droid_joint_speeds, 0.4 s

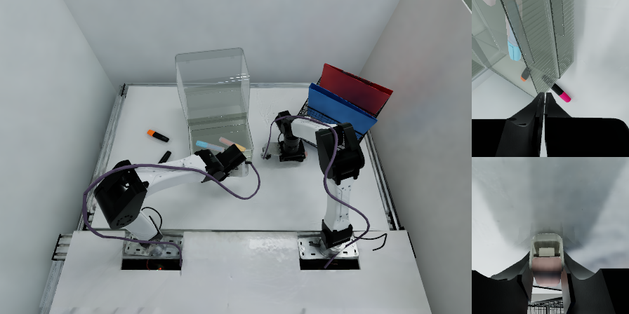R joints 15 119 77 -48 8 -77, 357 -246 12, 2 -15 -99, 99 10 1, 26. L joints -49 91 59 -38 -33 40, 272 125 119, 59 10 -80, -80 0 -60, 0. Camera -166 17 965, 48 0 -88, 0 -100 0

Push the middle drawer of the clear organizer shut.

[0.00, 0.00, 0.00, 0.00, 0.00, 0.00, 0.83, 0.09, 0.17, -0.23, 0.52, -0.07, 0.07, 1.00]
